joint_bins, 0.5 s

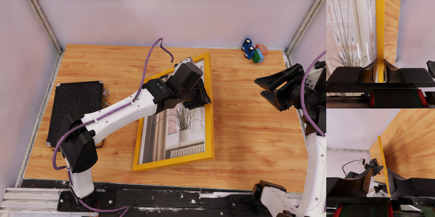R joints -16 57 74 -48 -33 47, 277 -266 339, 84 33 -44, -22 -53 -82, 51. L joints -52 105 96 -32 -5 -59, 300 -111 219, 52 -55 -65, -5 -78 62, 21. Camera -171 12 950, 51 3 -86, 2 -100 -2

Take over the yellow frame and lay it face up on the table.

87 127 132 109 117 93 152 112 173 168 103 101 131 0
